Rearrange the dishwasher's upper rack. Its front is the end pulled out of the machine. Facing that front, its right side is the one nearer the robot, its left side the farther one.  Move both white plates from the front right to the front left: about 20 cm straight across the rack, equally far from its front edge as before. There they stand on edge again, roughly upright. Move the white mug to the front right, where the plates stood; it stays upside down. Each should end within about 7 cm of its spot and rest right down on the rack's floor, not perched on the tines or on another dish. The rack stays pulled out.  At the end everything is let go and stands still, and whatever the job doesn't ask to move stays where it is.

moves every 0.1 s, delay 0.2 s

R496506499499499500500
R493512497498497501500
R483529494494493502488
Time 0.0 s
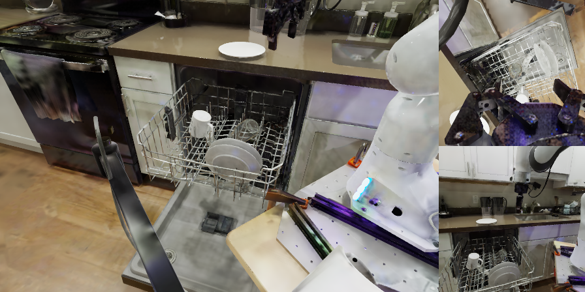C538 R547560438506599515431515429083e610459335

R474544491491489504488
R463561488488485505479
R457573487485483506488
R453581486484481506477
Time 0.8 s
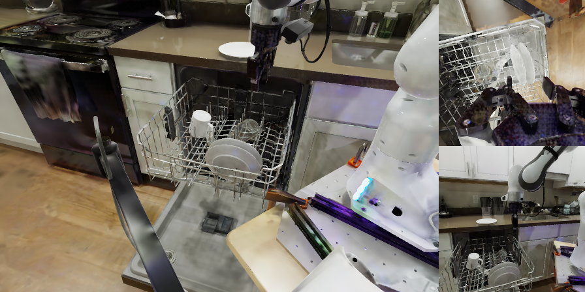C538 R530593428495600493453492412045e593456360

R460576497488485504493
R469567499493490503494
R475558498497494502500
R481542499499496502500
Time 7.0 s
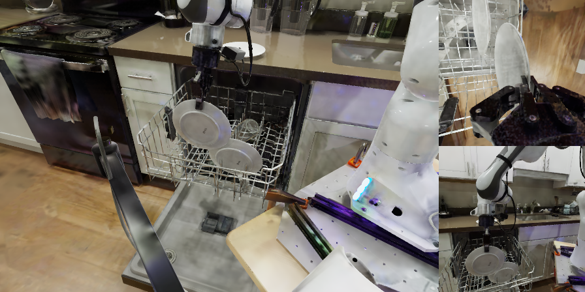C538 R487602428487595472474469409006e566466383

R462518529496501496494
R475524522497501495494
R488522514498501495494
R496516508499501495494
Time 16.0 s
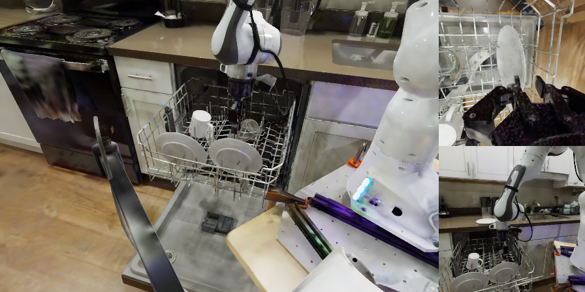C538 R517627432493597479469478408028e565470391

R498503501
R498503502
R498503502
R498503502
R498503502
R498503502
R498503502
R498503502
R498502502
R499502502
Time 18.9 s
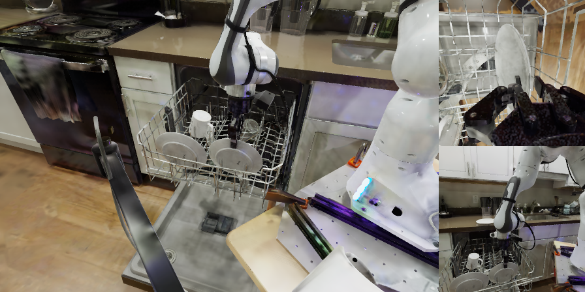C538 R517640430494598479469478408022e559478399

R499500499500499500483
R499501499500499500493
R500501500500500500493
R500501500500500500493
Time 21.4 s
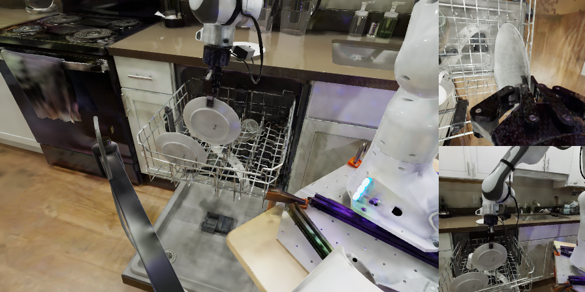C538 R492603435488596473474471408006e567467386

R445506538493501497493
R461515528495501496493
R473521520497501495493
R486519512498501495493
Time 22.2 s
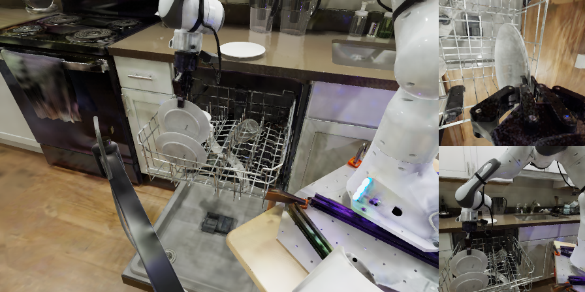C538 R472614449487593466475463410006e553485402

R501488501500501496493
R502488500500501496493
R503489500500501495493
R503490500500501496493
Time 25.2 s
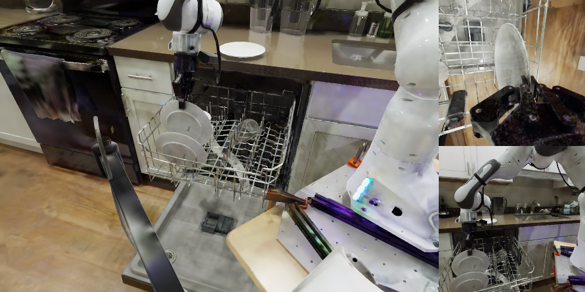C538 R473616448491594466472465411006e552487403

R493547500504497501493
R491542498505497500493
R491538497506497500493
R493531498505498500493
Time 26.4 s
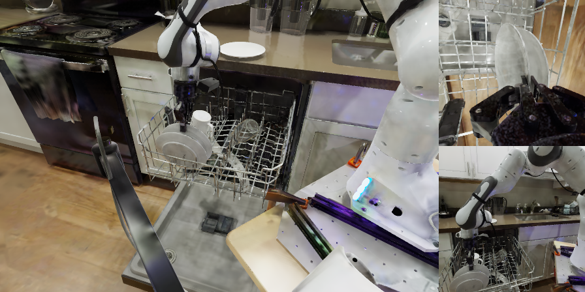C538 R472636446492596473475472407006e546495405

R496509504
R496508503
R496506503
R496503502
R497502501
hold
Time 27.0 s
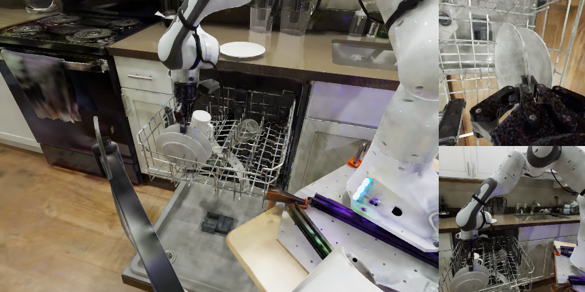C538 R472637447492596474475473407006e545496405

hold
hold
hold
hold
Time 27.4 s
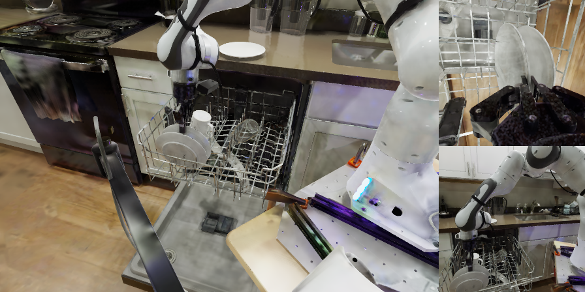C538 R471638447492596474475473407006e545497405

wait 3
R501500499499500499522
R500499500500500499522
R501499500500500499522
R501499501500500499513
R501490500
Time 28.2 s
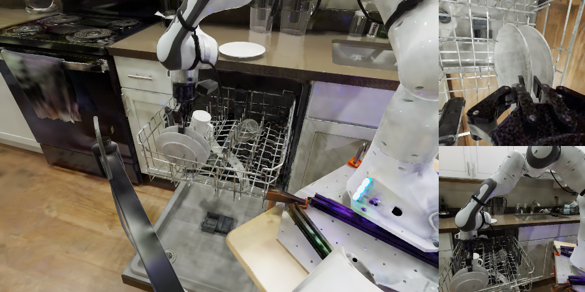C538 R471638447492596474475473407024e545497405

R501481498
R502465498
R504449497
R510448506500503498500
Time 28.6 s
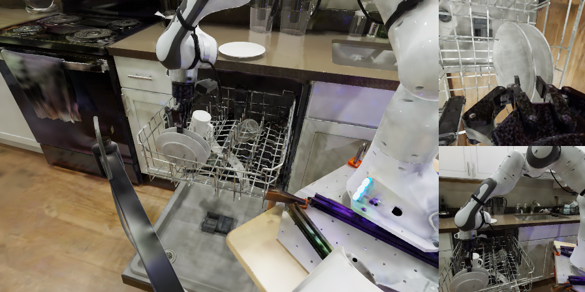C538 R470636447492596474475473407029e545495404

R517454514501505497500
R532474533503509496504
R544492549504513494500
R552505563506516492507
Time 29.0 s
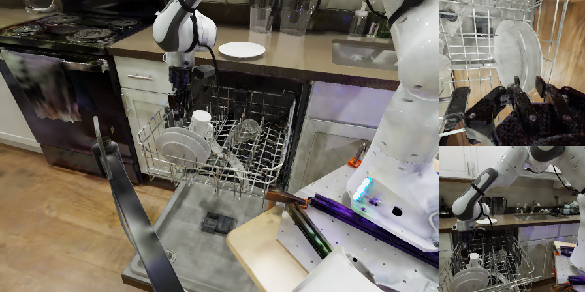C538 R469624451491597475472474407029e548491403

R554511571507518492500
R549518574508522491510
R543524576510524491506
R534537566508519493506
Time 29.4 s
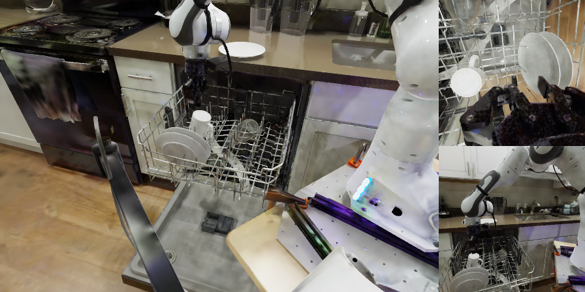C538 R486625472495598483454483413038e551492407

R525548556507512496500
R514553538504506498500
R508553526503503499500
R502540517503502500500
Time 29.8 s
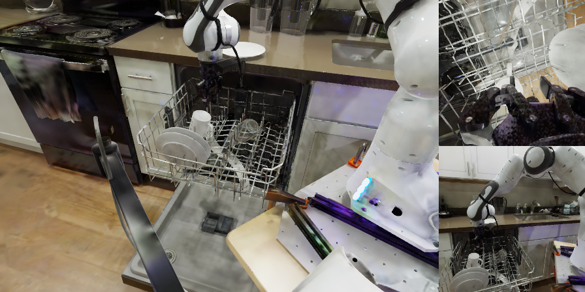C538 R497636488499599489440491421044e550500412

R497528512
R495513509
R495504508
R496499507
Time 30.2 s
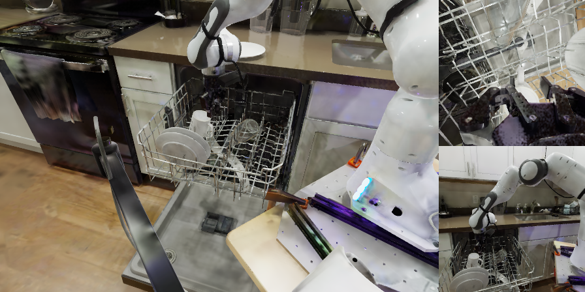C538 R498647490500600490438492422044e548508416

R497498506
R498499505
R499500504
R499500503
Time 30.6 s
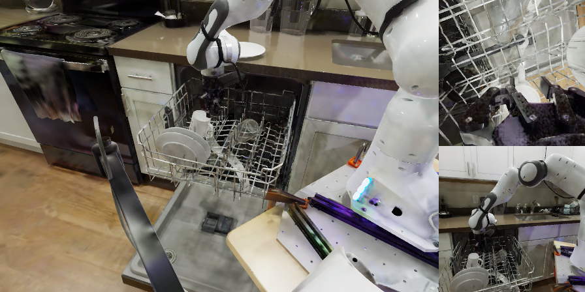C538 R497647491499600491438492422044e548510416

R500501502
hold
hold
hold
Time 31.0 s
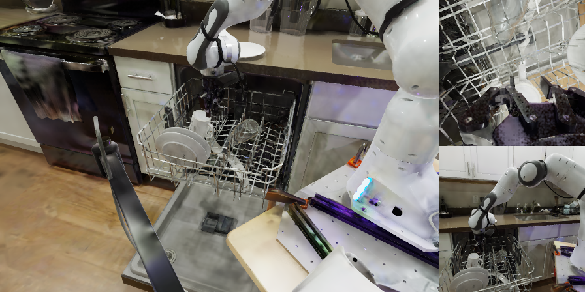C538 R497647492499600492438493422044e548510416

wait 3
R499506501
R498512502
R498518502
R498522501501500500500
R498523501
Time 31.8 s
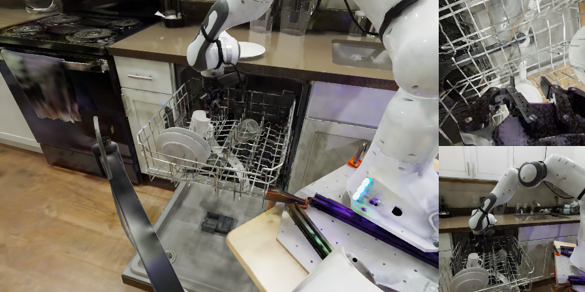C538 R497649492499600492438493422044e548511417

R497523500
R496522500
R495521499
R494521499
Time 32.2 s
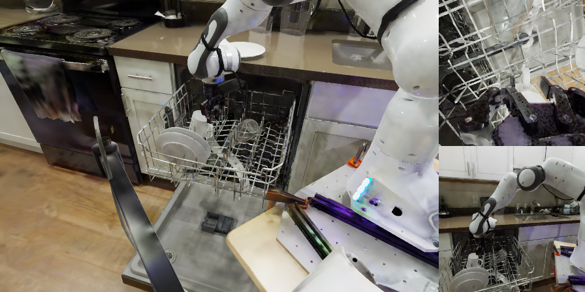C538 R498656491499600493438494422044e547516418

R494520499
R495516500
R495513501
R495508501
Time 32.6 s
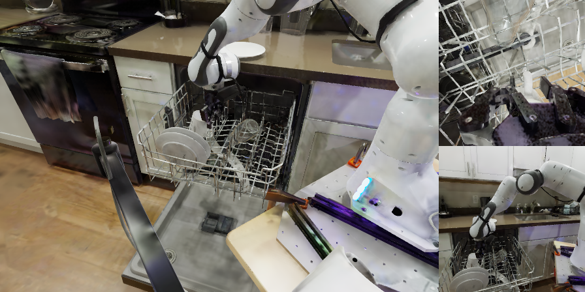C538 R497661491500600493438494422044e546520418

R495504501
R495501501
R496500500
R497500500
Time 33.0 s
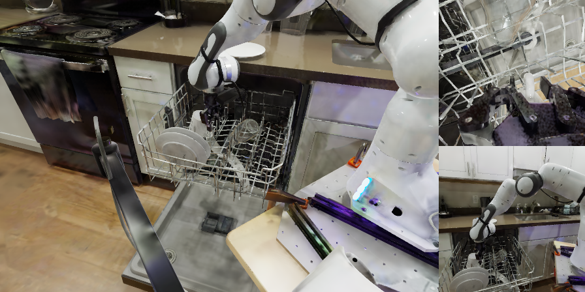C538 R497663491500600493438494422044e546522419

hold
hold
hold
hold
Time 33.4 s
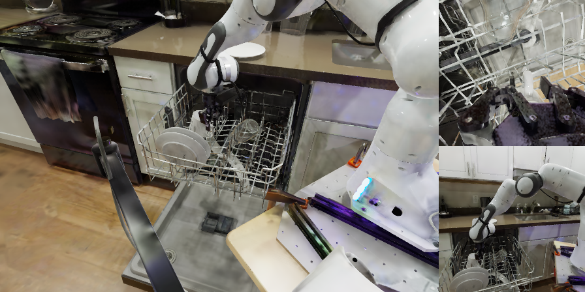C538 R496663491499600493438494422044e546522419

R499499500
R496498500
R497498500500500500494
R498499500500500499494
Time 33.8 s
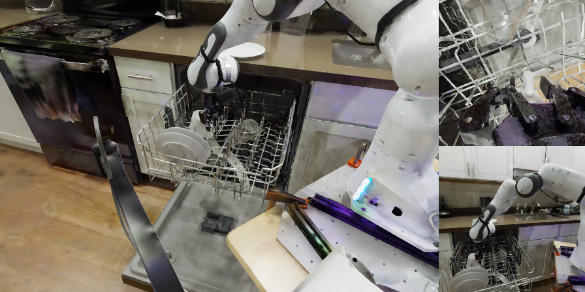C538 R496663491499600493438494422044e546523419

R500500499499500499488
R500501499499500499492
R501501498499500499487
R501501498499500499493
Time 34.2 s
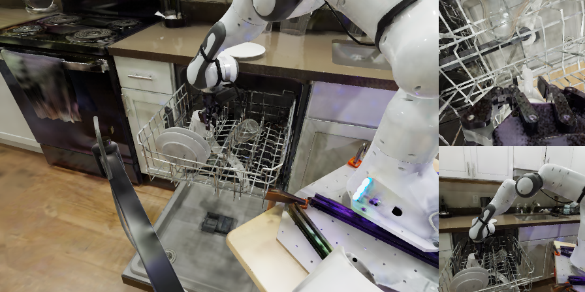C538 R495663492498600493438494422030e546523419

R501500498499500499472
R501500498499500499477
R500499499500500499480
R501499500500500499484
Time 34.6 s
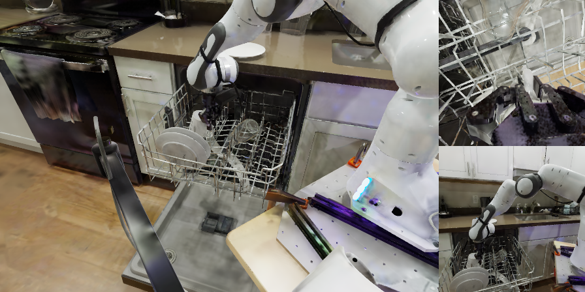C538 R495664491498600493438493422016e546523419

R501499500500500499484
R501499500500500499484
hold
hold
hold
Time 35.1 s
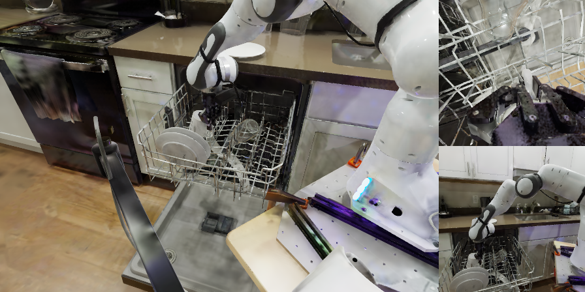C538 R495664491498600492438493422016e546523419

hold
hold
hold
hold
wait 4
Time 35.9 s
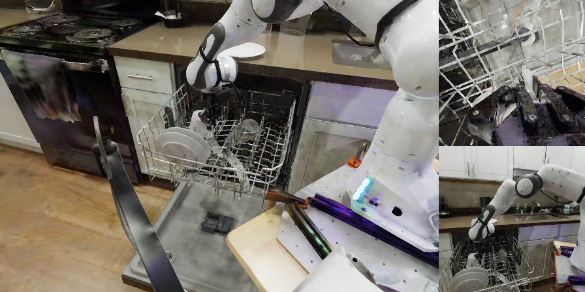C538 R495664491499600493438494422016e546523418

R502494502502500499490
R504489504503500499490
R505482506505500498490
R506476508506499499490
R506465508505499499490
R506455508505499500490
R507445508504500501490
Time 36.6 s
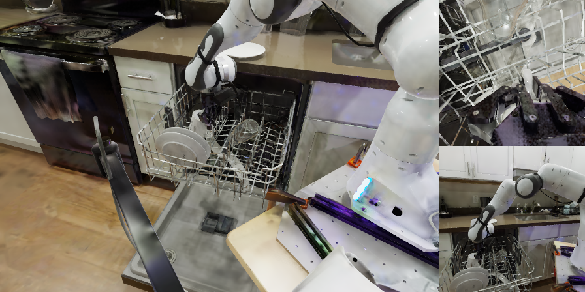C538 R495663492502600495438497422016e545522417

R508437507503500501490
R506438500
R505445493
R505443489
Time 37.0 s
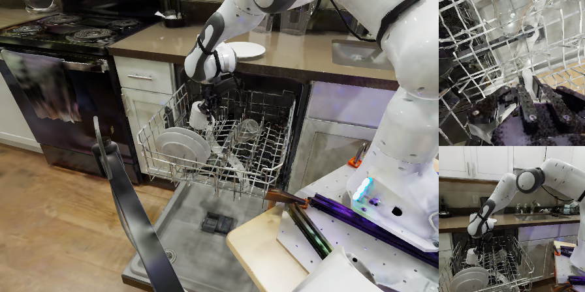C538 R496650496502600498438500422016e545514416

R505438488
R507437478
R509438469500501501490
R512452457498511500490
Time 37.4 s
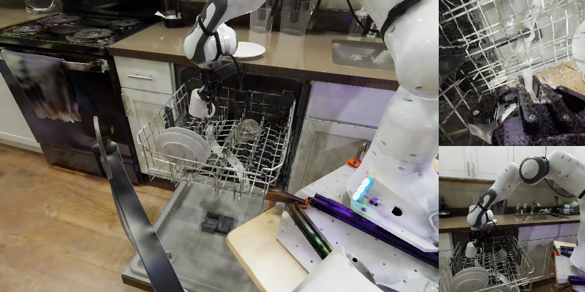C538 R496635495502600498438500422016e548503412

R514466450497522499490
R518480435496530498490
R520489423495535498490
R521492413494538499490
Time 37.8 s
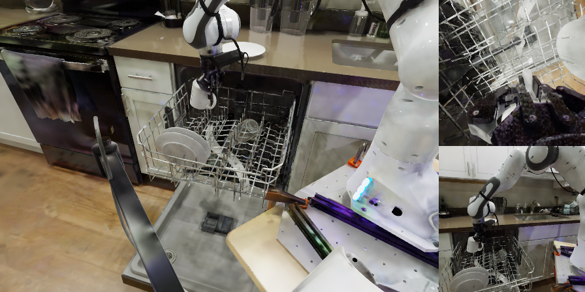C538 R499625485504600496425501434016e550492405

R521492409495539500490
R521490410496539500490
R522488411497539500490
R522488412498540500490
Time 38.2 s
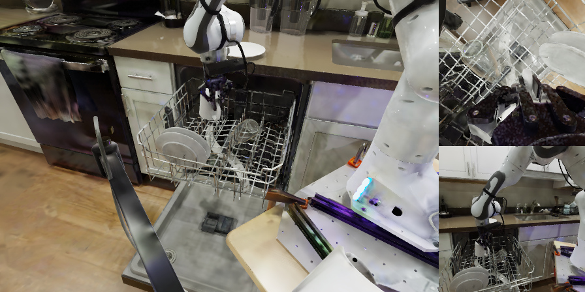C538 R504626461507599486406502467016e550483396

R522488413498540501490
R520490425498539501490
R518492437498537501490
R515503451500527502490
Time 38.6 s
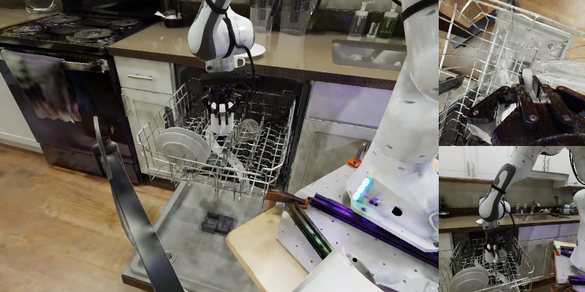C538 R509626436505598479400506506016e554475387

R512514460501517502490
R508525473502509503490
R504531482503505503490
R501529493503503503490
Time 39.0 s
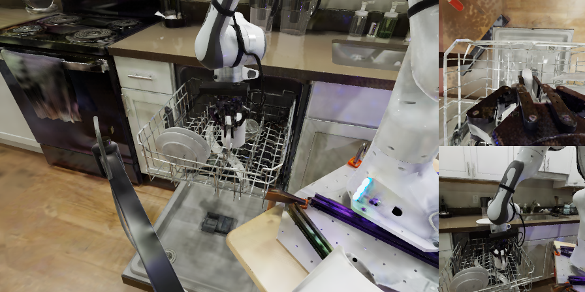C538 R513628424502597476404508527016e555472384

R500524499503501503490
R499515503502500504490
R497507506502499504490
R495502507502499505490
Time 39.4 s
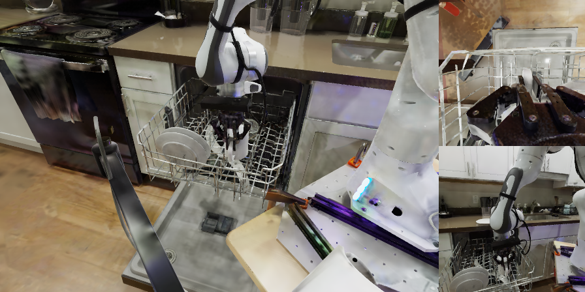C538 R515637419502597477405509531016e552475385

R495499506502499505490
R495499505502498505490
R496500504502498504490
R498500503502498503490
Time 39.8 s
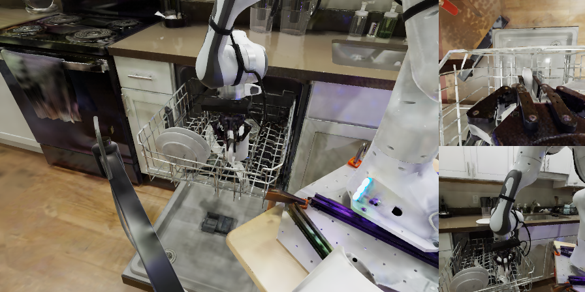C538 R514637420501597477405508531016e551476386

hold
hold
R502500499
R502500498
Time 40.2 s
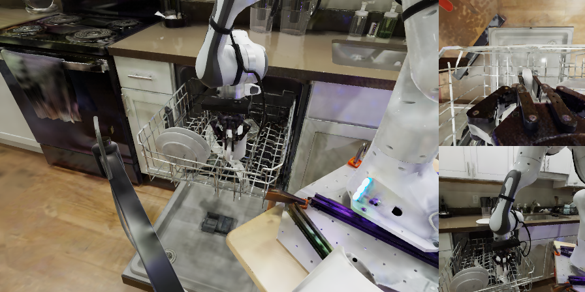C538 R513637421498598478405505530016e551476386

R502499498
hold
hold
hold
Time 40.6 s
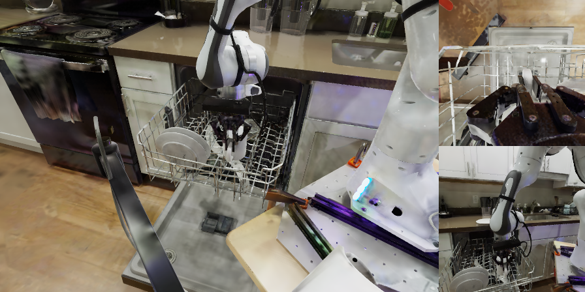C538 R514638421499598478405505530016e551476386

hold
hold
hold
hold
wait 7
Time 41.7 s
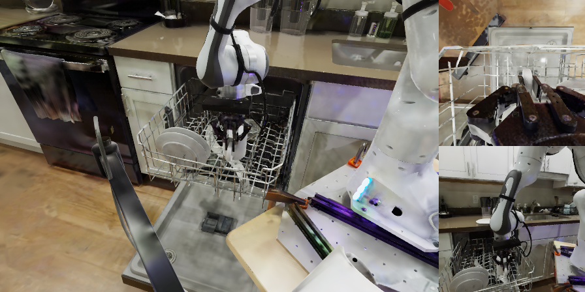C538 R513637421498598479405505530016e552475386

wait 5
R501503499497501501490
R501505498495500502490
R501510497495500502490
R500516498495500502490
R499525498495500501490
R498532498496499501490
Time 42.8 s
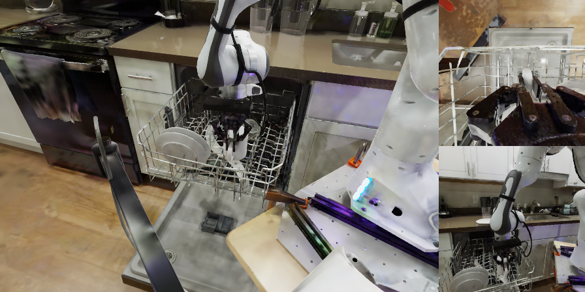C538 R514638421498597477405505530016e551476387

R495540499497499501490
R493545501
R492548501
R491550501
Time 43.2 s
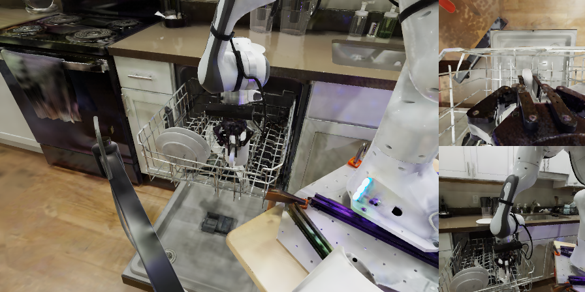C538 R516643419499597475405506530016e549479390

R491547501
R491544501
R491539501
R492535501
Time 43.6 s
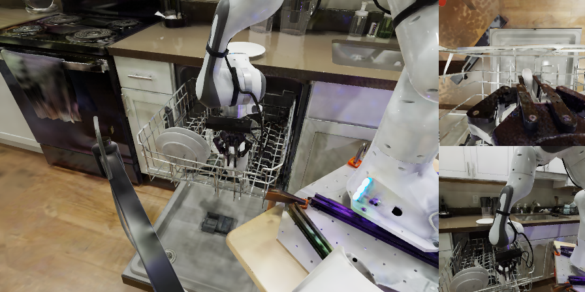C538 R515654418499597475405507529016e544487395

R492530501
R493526501
R493522502
R493520502
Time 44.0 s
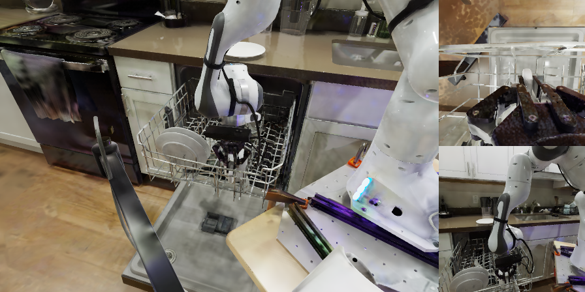C538 R515661418499597475405507529016e542493397

R494517502
R494514501
R494513500
R494512500
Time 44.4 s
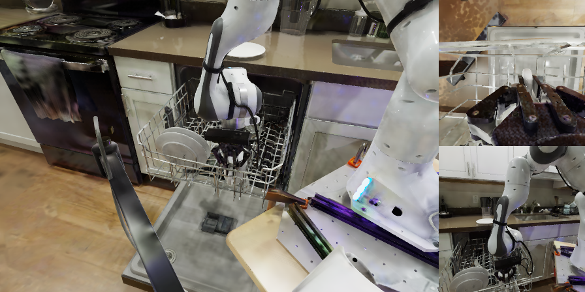C538 R515663418499597475405507529016e541495398

R495511500
R495511500
R496511501
R498508501
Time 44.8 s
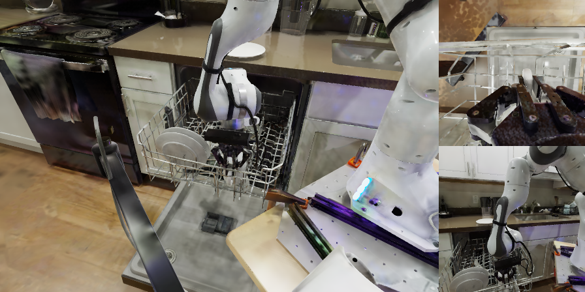C538 R514663418498597475405506529016e541496399

R499505501
R500502500
hold
hold
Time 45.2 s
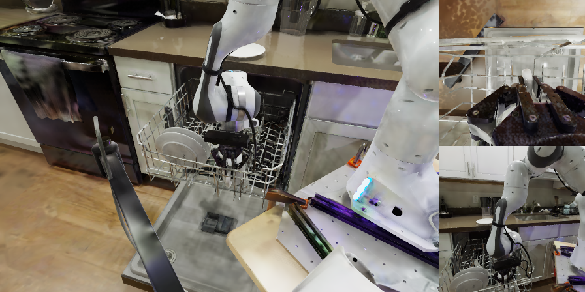C538 R513665418497597474405505530016e541497401

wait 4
R500501500500500500514
R500500500500500500511
R500499500500500500511
hold
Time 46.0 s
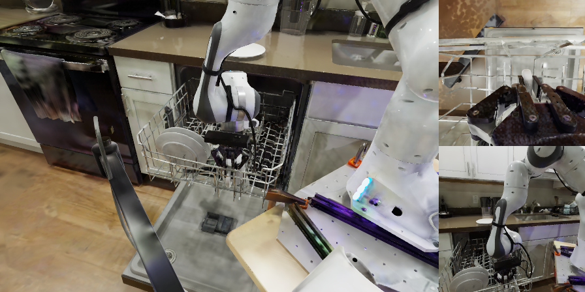C538 R513665418497597474404505529023e541497401

R500488502
R499479504
R499458502
R500437500
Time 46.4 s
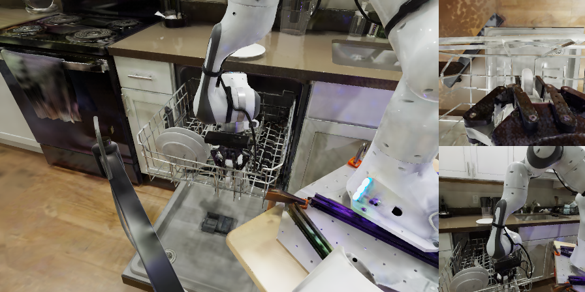C538 R513666418497597474404505529027e541497401

R502419493499500499514
R505408487498501498514
R507412483498501497529
R510421480498502497521
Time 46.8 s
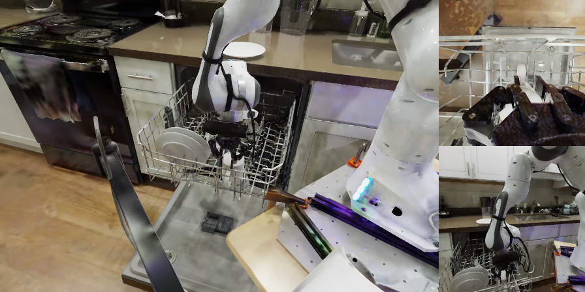C538 R510652422495597476404502528038e545488396

R513440481498502497525
R515456482498502497518
R515471484497502496509
R514481486497501496500
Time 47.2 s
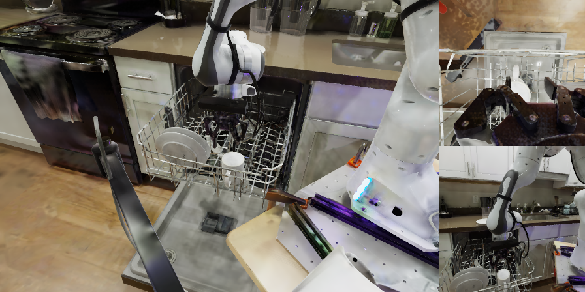C538 R509635420494597476404501528065e552476388

R512486488497501496500
R511488489498501496500
R510488489498502497500
R510488489498502497500
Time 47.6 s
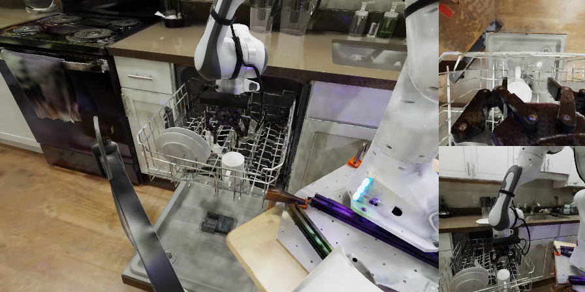C538 R510633420495597476404502528065e555473386

R508489491498502498500
R505490494
R503494497
R501498499
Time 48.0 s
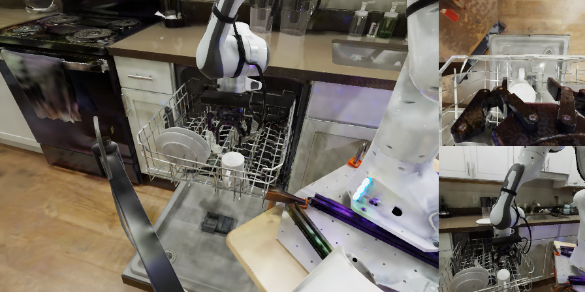C538 R512631417497596474404505529065e556472384

hold
R499503501
R499503501
R499503501
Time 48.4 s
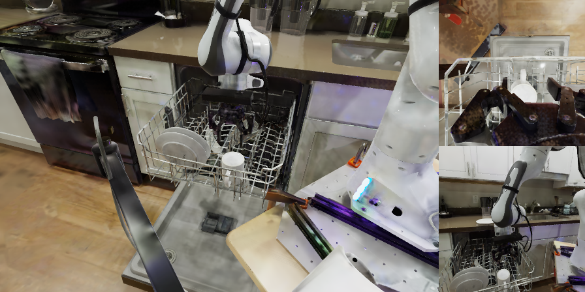C538 R513630416497596474405505530065e557470383

R499503501
R499503501
R499503501
R499503501
R499503501
R498502501
R498502502
R497501502
R497501502
R497501502
R498500501
